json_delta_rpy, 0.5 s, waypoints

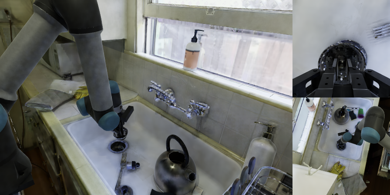R 489 125 -71, 19 4 -98, -85 -49 -18, 14. Camera 70 -536 534, 60 66 -45, 76 -65 5

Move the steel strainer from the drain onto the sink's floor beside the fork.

{"arm": {"position": {"x": 40.6, "y": -62.7, "z": -15.4}, "rotation": {"roll": -27.9, "pitch": -7.9, "yaw": -1.0}, "grip": 0.00}}
